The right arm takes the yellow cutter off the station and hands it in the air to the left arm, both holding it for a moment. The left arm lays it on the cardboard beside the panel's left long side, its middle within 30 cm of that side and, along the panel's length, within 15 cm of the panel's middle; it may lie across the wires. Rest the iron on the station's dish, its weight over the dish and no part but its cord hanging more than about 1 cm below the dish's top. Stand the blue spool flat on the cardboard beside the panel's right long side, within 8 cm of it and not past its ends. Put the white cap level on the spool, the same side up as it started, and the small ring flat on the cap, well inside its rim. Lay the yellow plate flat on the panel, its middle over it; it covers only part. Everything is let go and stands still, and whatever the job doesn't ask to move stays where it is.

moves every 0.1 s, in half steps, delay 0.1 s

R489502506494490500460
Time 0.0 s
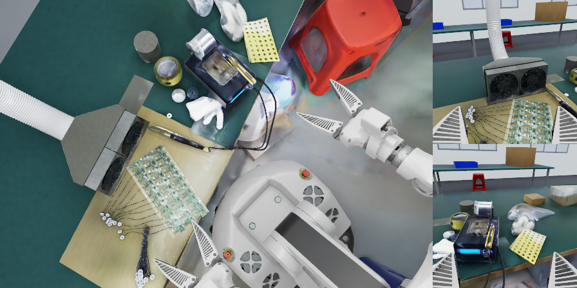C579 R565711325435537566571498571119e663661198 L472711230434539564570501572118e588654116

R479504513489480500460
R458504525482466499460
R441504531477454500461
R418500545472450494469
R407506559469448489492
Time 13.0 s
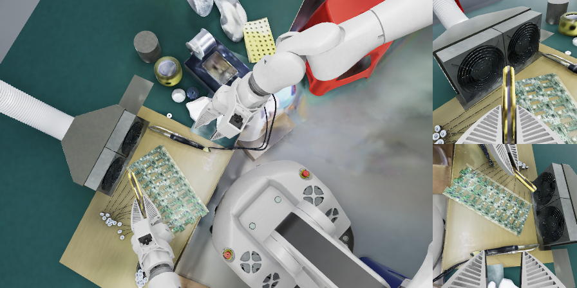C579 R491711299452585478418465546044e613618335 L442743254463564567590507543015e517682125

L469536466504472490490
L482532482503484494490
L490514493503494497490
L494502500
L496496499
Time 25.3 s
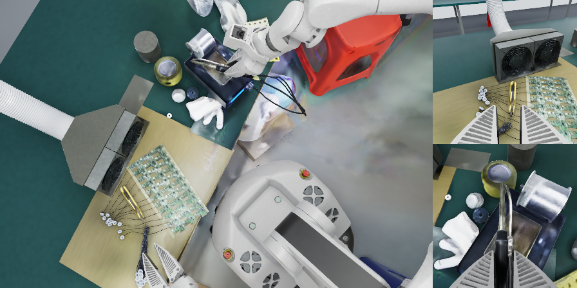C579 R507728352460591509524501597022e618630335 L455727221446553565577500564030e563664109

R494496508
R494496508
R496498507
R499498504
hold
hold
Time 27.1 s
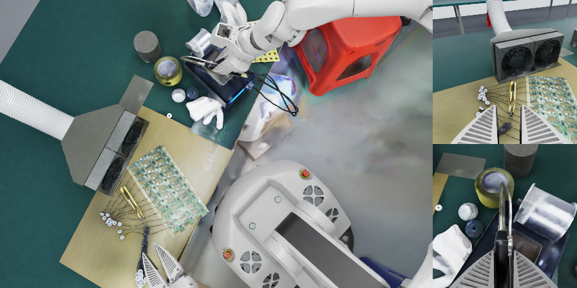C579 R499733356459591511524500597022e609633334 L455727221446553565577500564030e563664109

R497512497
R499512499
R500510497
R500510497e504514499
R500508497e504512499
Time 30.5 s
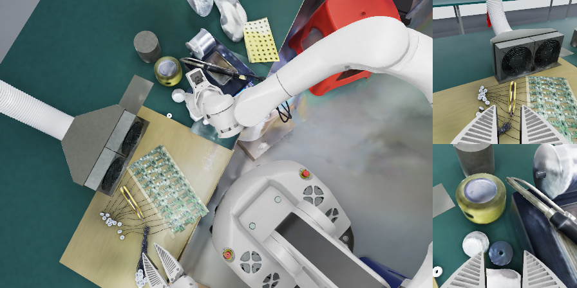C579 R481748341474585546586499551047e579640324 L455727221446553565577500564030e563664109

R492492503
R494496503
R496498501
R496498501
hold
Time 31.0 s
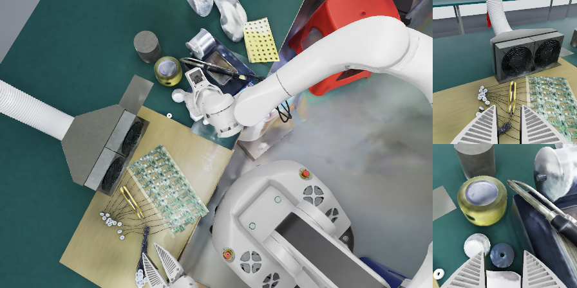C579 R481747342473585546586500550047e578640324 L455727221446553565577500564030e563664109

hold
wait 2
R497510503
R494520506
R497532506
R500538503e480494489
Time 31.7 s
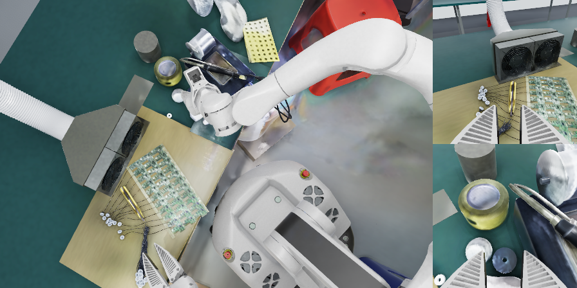C579 R479748343472584546587501550047e578640323 L455727221446553565577500564030e563664109

R506528500e479482490
R496510504
R496512507
R504520504
R508522500
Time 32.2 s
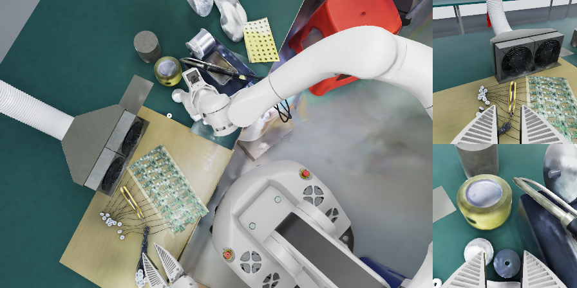C579 R477753344472584546586501551047e574640322 L455727221446553565577500564030e563664109

R507522501e492498494
R508520500e492496494
R503510500
R503510503
R507512504
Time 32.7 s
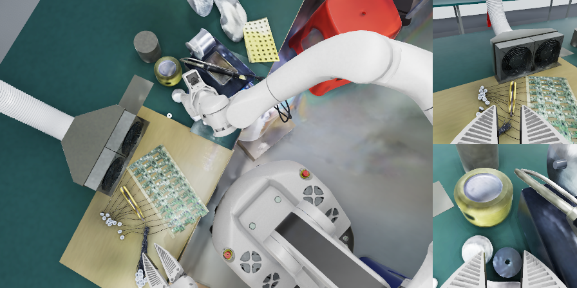C579 R477756344472584546586501551047e573640321 L455727221446553565577500564030e563664109

R510516501
R508518500
R508514500500500497460
R510512499500500497460
R510510499500500497471
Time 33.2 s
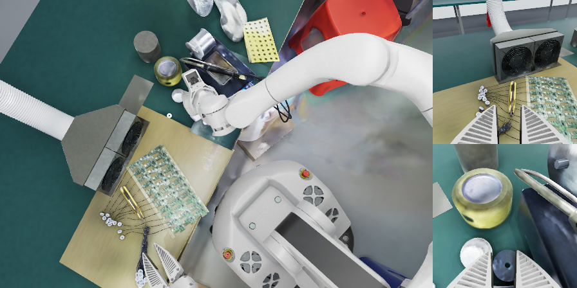C579 R477757345472584546586501551015e573641320 L455727221446553565577500564030e563664109

R510510499
R510508499
R511508500
R508506500
R506506500
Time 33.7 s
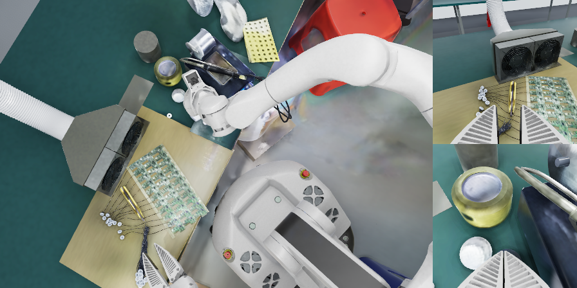C579 R477757345472584546586500551000e573641320 L455727221446553565577500564030e563664109

R506506500
R506504500
R506504500
R506504500
R506504500
R506504500
R507504499
R507504499
R506504500
R506504500
R506504500
R506504500
R508488494
R510472490
R509454489499500499540
R504442493499500501540
R499448493500500503537
R499460496500502503513
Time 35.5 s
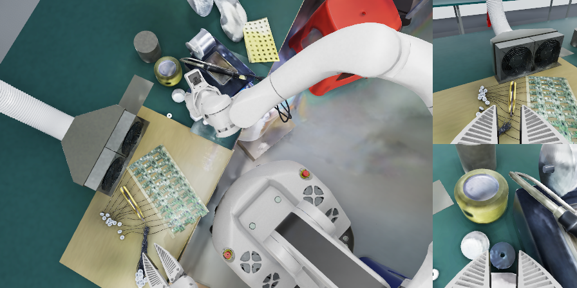C579 R480751342474585545586499552038e574636322 L455727221446553565577500564030e563664109

R497474497500502503505
R494484500
R494490500
R494492500
R493492501
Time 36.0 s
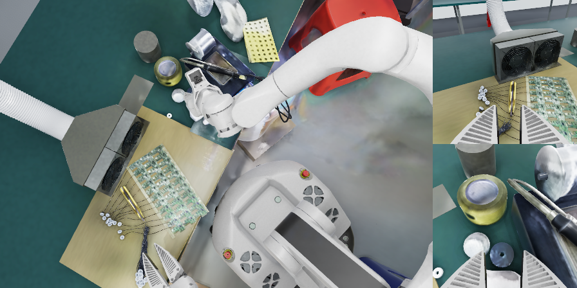C579 R481748342474585546586499551047e575633323 L455727221446553565577500564030e563664109

R493492501
R496494501
R497496500
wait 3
R499512501
R497524506
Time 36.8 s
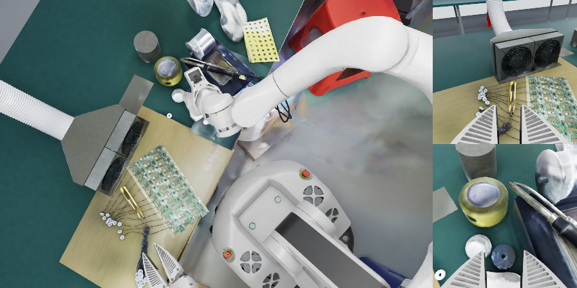C579 R480747342473585546586500551047e575633323 L455727221446553565577500564030e563664109

R496534507
R497536506
R500528503
R501526501
R500526503
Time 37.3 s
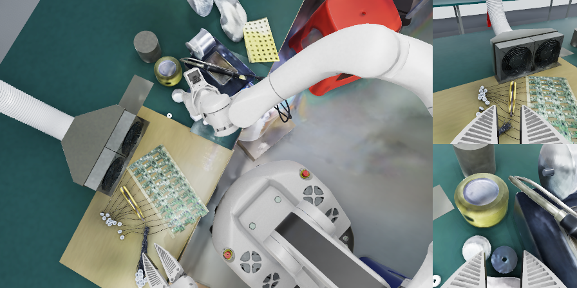C579 R479752343473585546587501550047e574637322 L455727221446553565577500564030e563664109

R503522503
R501520501
R500518503
R501516501
R501516501
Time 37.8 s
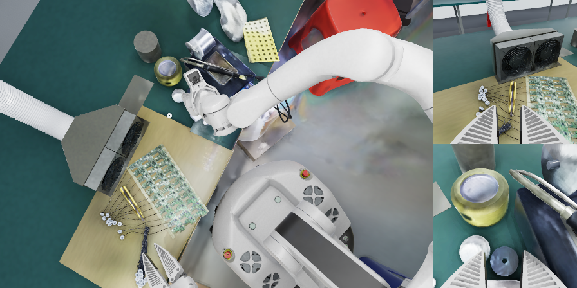C579 R478755344473585546587501550047e573639321 L455727221446553565577500564030e563664109

R501518501
R501516501
R503514500
R501514501
R501512501501496499460
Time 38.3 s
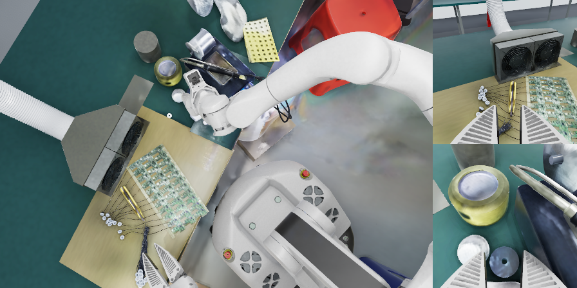C579 R478757345473585546587501550047e573641320 L455727221446553565577500564030e563664109

R503508500500496497460
R501506499500498497464
R501506499501498499464
R503506500500498500464
R504506499
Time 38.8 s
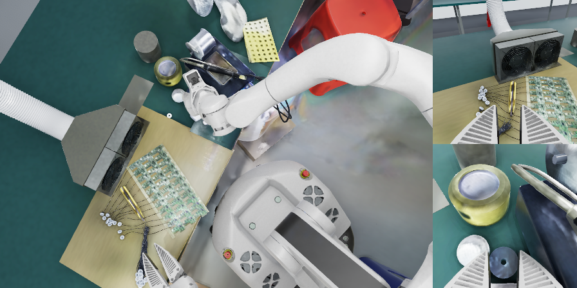C579 R478758345473585546586500551037e573641320 L455727221446553565577500564030e563664109

R503506500
R503504500
R503504500
R503504500
R503504500
R503504500
R503504500
R503504500
R503504500
R503504500
R503504500
R503504500
R503482497
R503458497
R503450458500490500490
R500452415500478500490
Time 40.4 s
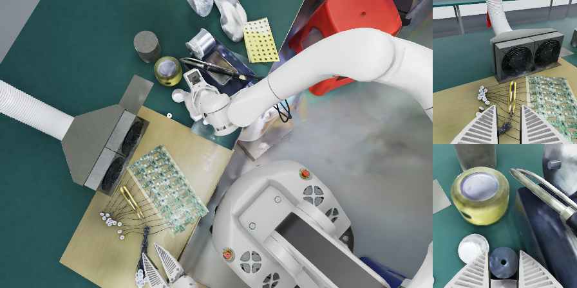C579 R479754343473585545585500552037e574638321 L455727221446553565577500564030e563664109

R500466381501470501490
R502476371501466501490
R506486361500464500490
R503486361500464500490
R504488371501468501490e465468476
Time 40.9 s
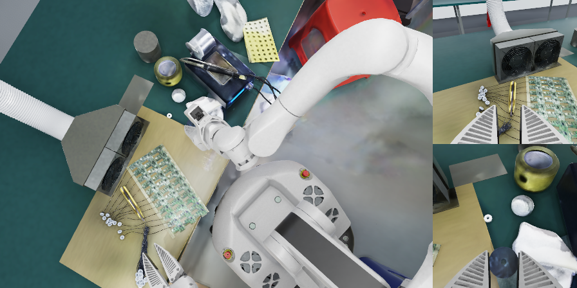C579 R479748315463585537571500571037e573630322 L455727221446553565577500564030e563664109

R504490383501470501490e459466470
R500490401501474501490
R500494415500480500490
R500504446501486501490
R496512467501492501490e473484473
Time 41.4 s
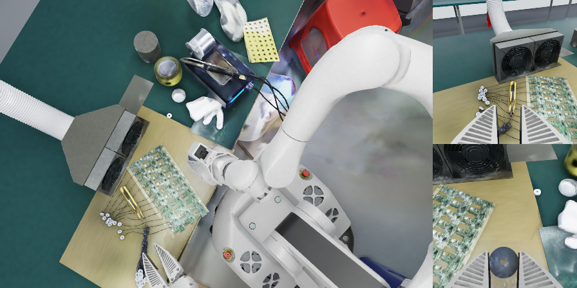C579 R481747287455585527551500586037e566625316 L455727221446553565577500564030e563664109

R500512486e479484479
R493498496
R494496503
R497498503
R497498503
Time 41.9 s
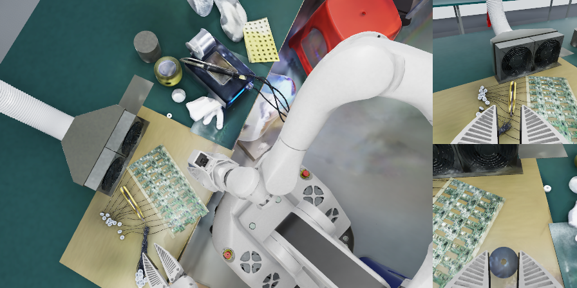C579 R481749283454585526549500587037e563624313 L455727221446553565577500564030e563664109

R497498503
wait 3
R499510501
R499522501
R501518499
R500518494e489498489
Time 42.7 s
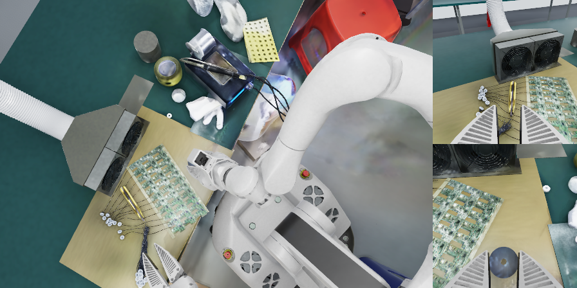C579 R481751285454585526550500587037e562624313 L455727221446553565577500564030e563664109

R499518496e487498487
R499512499
R499510499
R501512499
R503512497
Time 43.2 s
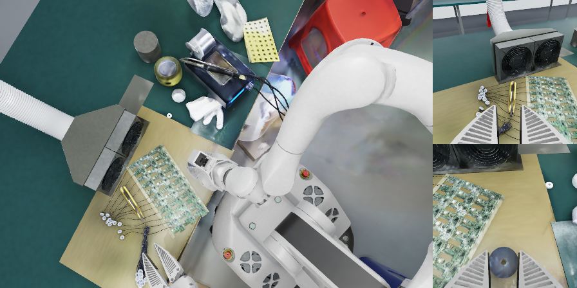C579 R480754284454585526549500587037e560625311 L455727221446553565577500564030e563664109

R500512497
R500514497
R501510496
R501508496
R499506496
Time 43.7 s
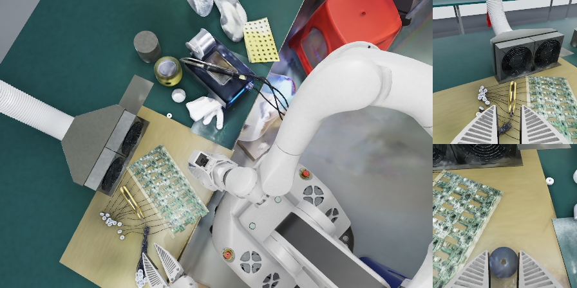C579 R481756284454585526550500587037e560627311 L455727221446553565577500564030e563664109

R500504497500498500524
R499502496500498500524
R500502497500498500523
R500502497500498500505
R500502497
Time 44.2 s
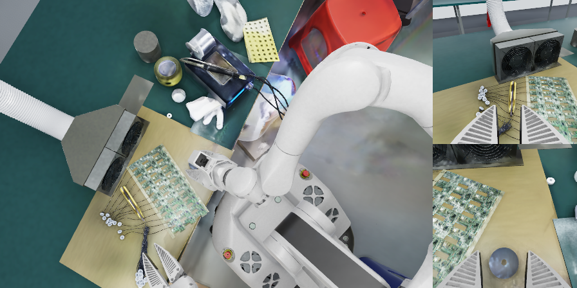C579 R480756284454585526549500587059e560627311 L455727221446553565577500564030e563664109

R501502496
R503502497
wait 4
R499480504
R499458510
R483452557497502497500
R473460600496502493500
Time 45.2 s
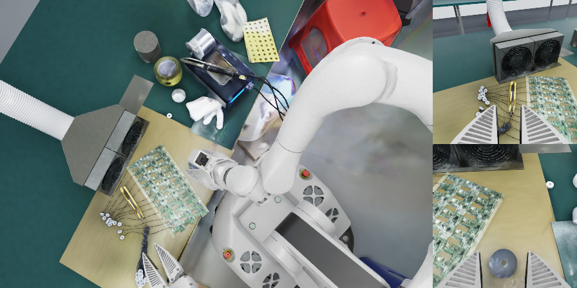C579 R481753286455586525548500588059e562624313 L455727221446553565577500564030e563664109

R460464636496504493500
R460470647496504493500e548494540
R462472651496504490500e540512534
R462474646494502492500
R466478633494502492500
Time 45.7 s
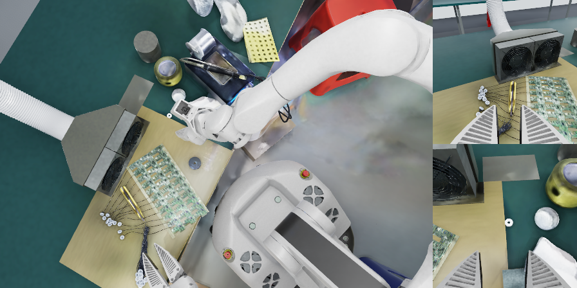C579 R472746317462590521548500588059e570620320 L455727221446553565577500564030e563664109

R467480623496502493500
R476498598496502493500e480550486
R481512578497502494500e476562479
R490528535
R496534507
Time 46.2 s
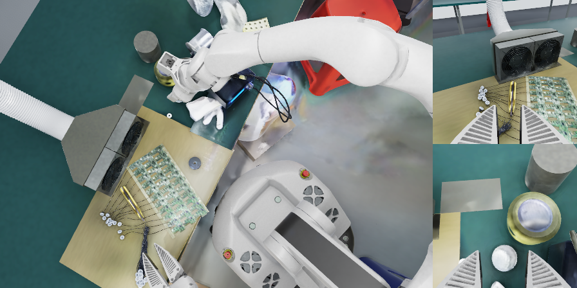C579 R466745342467592519549500587059e568628318 L455727221446553565577500564030e563664109

R499522493
R497506500
R494498503
R494498503
R496498501
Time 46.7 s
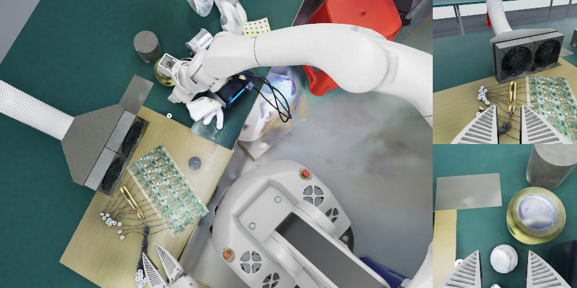C579 R466749342468593518549500587059e567632317 L455727221446553565577500564030e563664109

R496498504
R497498503
R497498503
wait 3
R499518501
R499534501
R500530497
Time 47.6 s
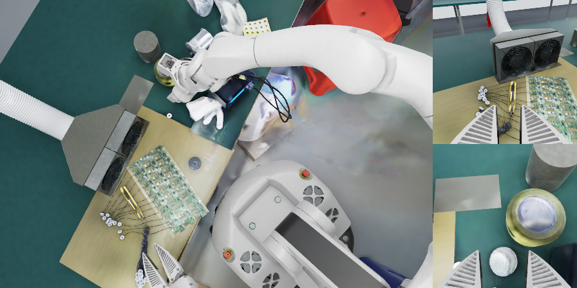C579 R465750343467593518549500587059e567633317 L455727221446553565577500564030e563664109

R500526497
R499524499
R501526499
R500522497
R500516500
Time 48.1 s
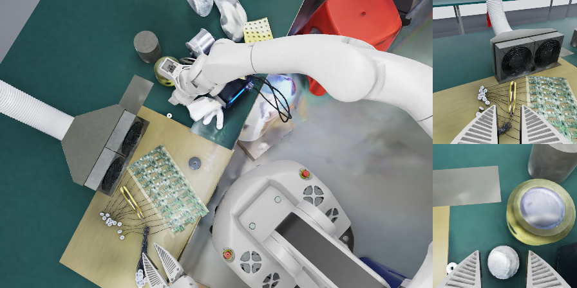C579 R465756343467593518549500587059e566638315 L455727221446553565577500564030e563664109

R499512499
R500512500
R500514497
R501512499
R501508499
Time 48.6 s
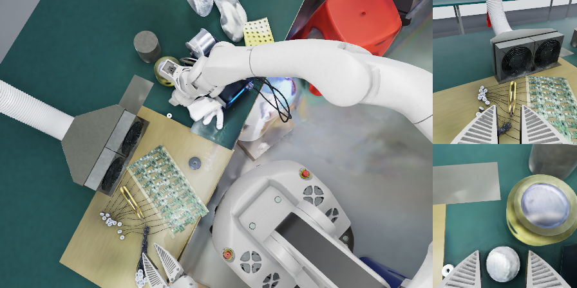C579 R465759343467593518549500587059e565641314 L455727221446553565577500564030e563664109

R501506499
R501506499
R501506499
R501504499501498499460
R501504496501498499460
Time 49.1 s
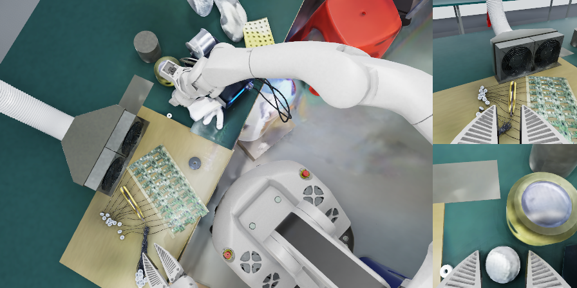C579 R465760343467593519550500587059e565642313 L455727221446553565577500564030e563664109

R501502496500500500460
R501502499499500499460
R501500501499500499460e501508499
R503502497
R503502494
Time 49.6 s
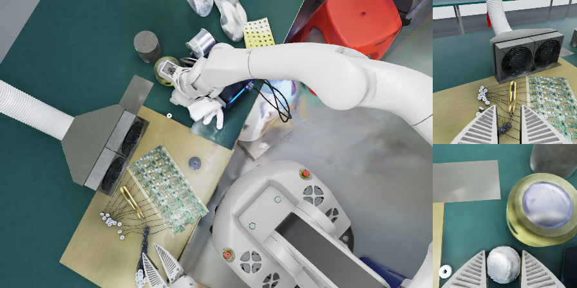C579 R465761343467593519549500587043e565643313 L455727221446553565577500564030e563664109

hold
hold
hold
R503480494
R506462492
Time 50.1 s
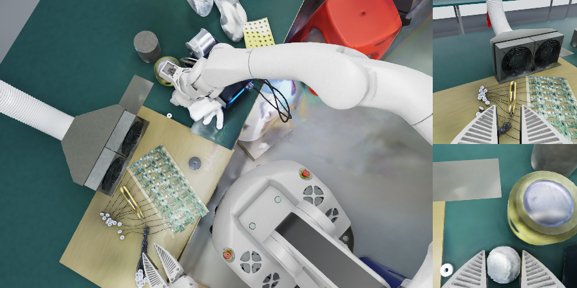C579 R466761342468593518549500587043e565642314 L455727221446553565577500564030e563664109

R517446460
R528440432
R543446404
R547454397e549458538
R553470388e542484528
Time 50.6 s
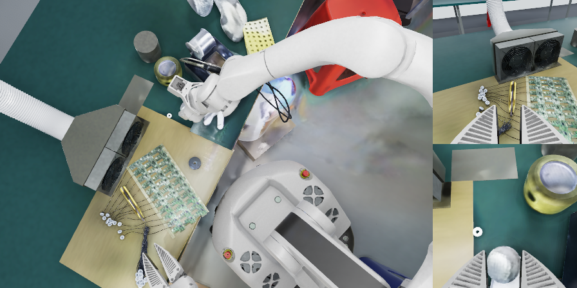C579 R473752329469593518548499588043e571628321 L455727221446553565577500564030e563664109

R557488390
R553496397
R543492404
R535496419
R528498432
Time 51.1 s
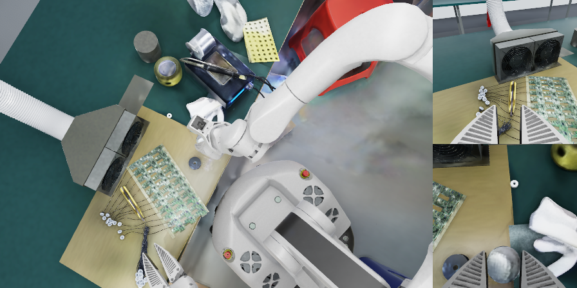C579 R487749302468593518548499588043e577626325 L455727221446553565577500564030e563664109

R518508456e480486489
R510516473e477484486
R499508493
R496500496
hold
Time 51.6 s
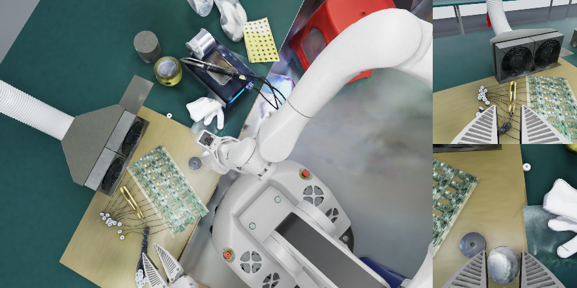C579 R492751292468593518548500588043e574625323 L455727221446553565577500564030e563664109

hold
hold
hold
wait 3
R487500493
R476502484
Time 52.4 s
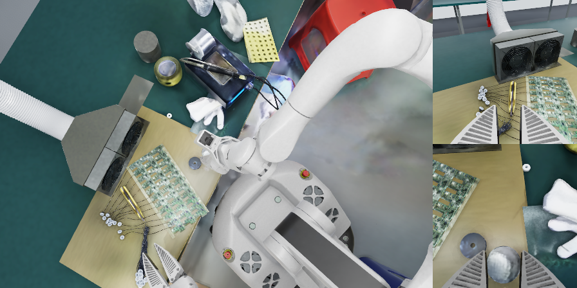C579 R491751292468593518549500587043e574625323 L455727221446553565577500564030e563664109

R469502480
R472504477e468500476
R472506477e466500474
R469504480
R480502486
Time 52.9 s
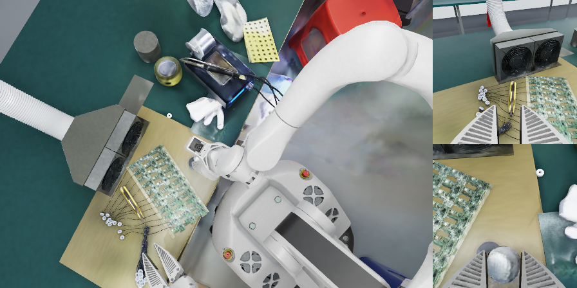C579 R484751288468593519549500587043e568625318 L455727221446553565577500564030e563664109

R486504483
R484506484
R486504486
R494508492
R499512496
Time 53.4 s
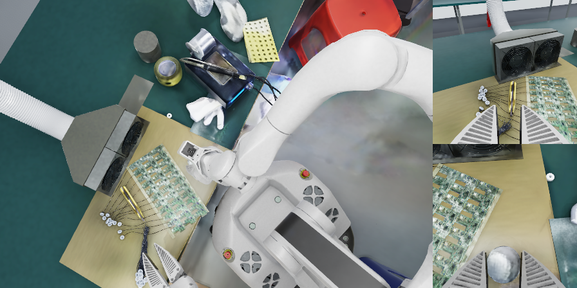C579 R480752286467593518549500587043e565627316 L455727221446553565577500564030e563664109

R500512497
R500512497
R500514497
R499510499
R499508499
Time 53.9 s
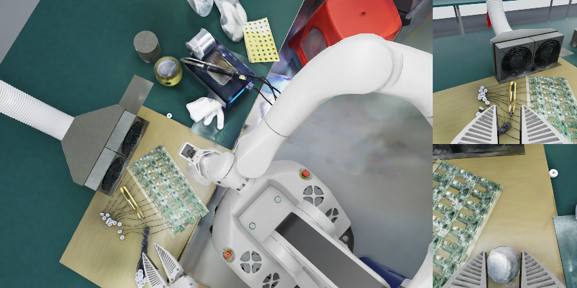C579 R480755285468593518549500587043e564629315 L455727221446553565577500564030e563664109

R499508501
R499506501501500501520
R499502501501500501520e496496496
R499502501500498500519e496494496
hold
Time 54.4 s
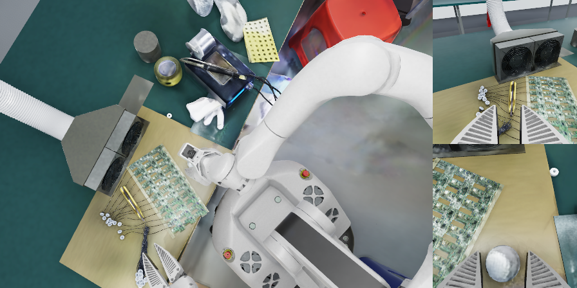C579 R480756285467593518549500587059e564629315 L455727221446553565577500564030e563664109

hold
hold
hold
hold
hold
hold
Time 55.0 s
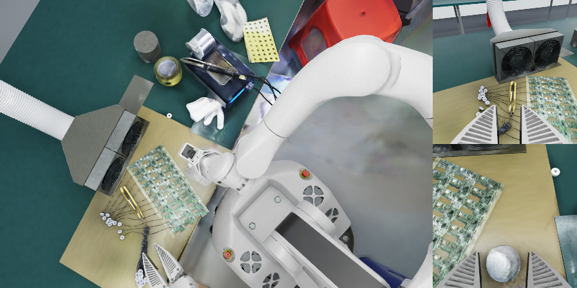C579 R480756285467593518549500587061e564629314 L455727221446553565577500564030e563664109

hold
R503478503501498499500 L501504527492506500500
R504456507503496497500 L501508552484512499500
R518450535510476493540 L501510598476526499500
R531454562516458487540 L501512629469534500500
R539460585521448482540 L494508650465540501500
R539460591521444482522 L486502656465542501500
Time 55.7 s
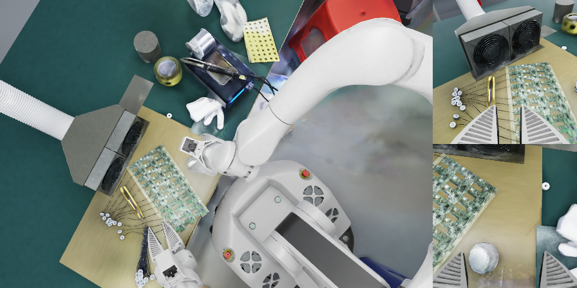C579 R485748293470594518529490595103e567618317 L458734240460568562587507548030e533675117

R539462593521444482512e531448514 L473498657466544503500e211434647
R541462595523444480500e531458514 L462502657463548506500e224382673
R544466592521444482500 L445498657465550507500e262354698
R545466593520444480500 L439496665465552504500e302342723
R547466589518444479500 L440496681467556501500e337326747
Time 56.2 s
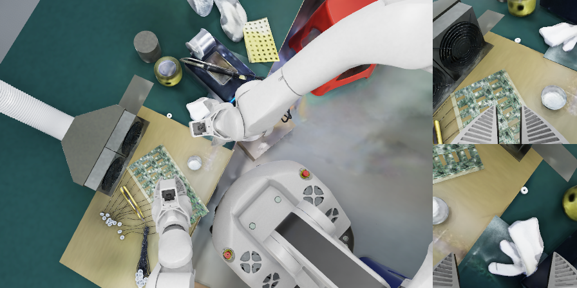C579 R495740314475594522476472593119e573605319 L465742273486583554599509512030e483669149

R545464591518446479500 L433492699469562500500e372312774
R545464588518446479500e540464511 L429488706470566499500e413310790
R542464585517444480500e542466511 L426484709472570500500e461314810
R548470585514444477500 L422482685476564504500e505340791
R542468579513444479500 L425480657480556508500e549372767
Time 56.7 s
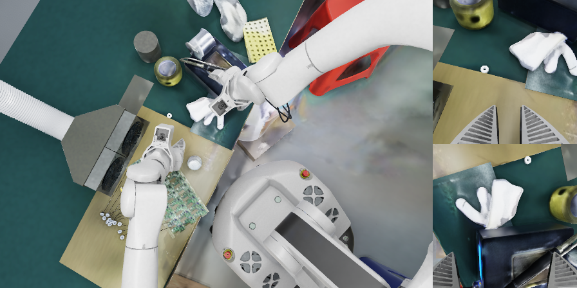C579 R507732338482595527429469563119e582594321 L467750304512590543597498477030e466650189

R534464576513442479500 L439488609487540510500e558418694
R534466574511442477500 L463502568493524510500e554458630
R534466576511442477500e547486513 L484498538499512507500e532482564
R534466576510442479500e554498520 L496494516
R538474572507448479500 L496496504
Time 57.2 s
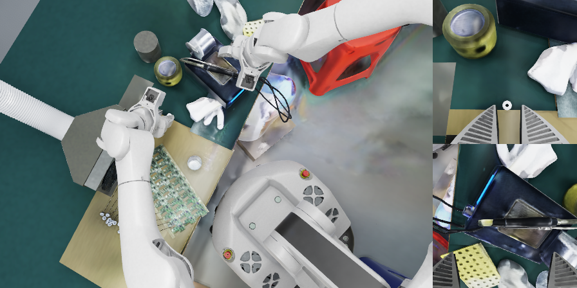C579 R518724359488594531403482515119e591587321 L459751322517593534591499458030e473638220

R535474567507452479500 L496496501
R527478552506460483500e535516518 L496496501
R524482544504466484500e541526524 L496498501
R518494527501478490500
R516500516500484494500
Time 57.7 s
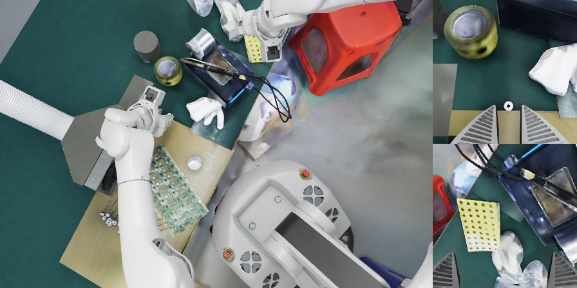C579 R525718374491594534402498480119e599588325 L459751322516593534590500457030e473637221

R507502504499490496500e516516510
Re513516510
R500506494
R501506493
R500504494
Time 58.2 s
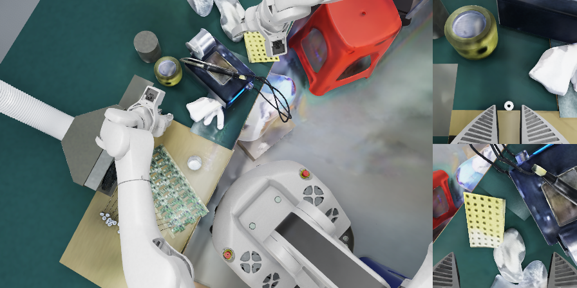C579 R527717377492594533403501474119e602591326 L459751322516593534590500457030e473637221

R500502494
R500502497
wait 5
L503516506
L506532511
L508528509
